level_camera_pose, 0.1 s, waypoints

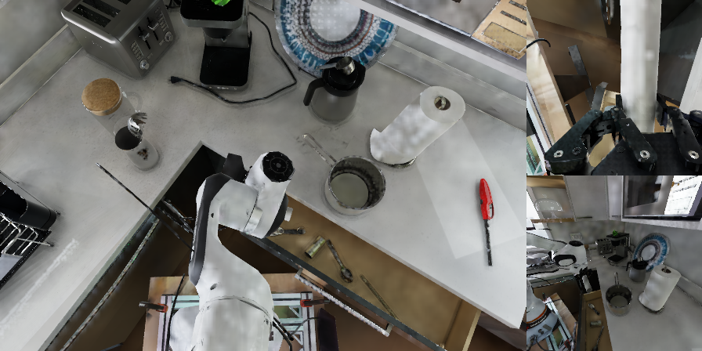R -50 935 259, -23 97 6, 31 1 95, 42. Camera 1015, 0 94 34, 100 0 0
R487734315477597506531501595042

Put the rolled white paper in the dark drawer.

R511736306480598507531500595041
